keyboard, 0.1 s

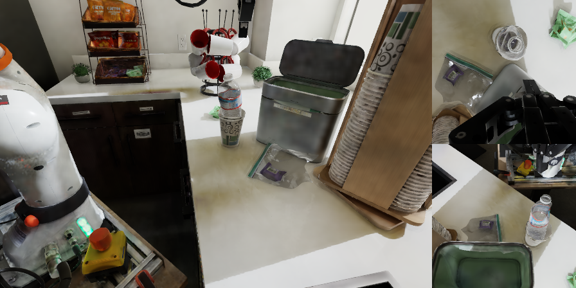R 67 45 584, 2 97 23, 2 -23 97, 3. Camera 406, 1 54 84, 100 -2 0

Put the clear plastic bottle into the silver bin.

> a7 f10 w3 l1 z41
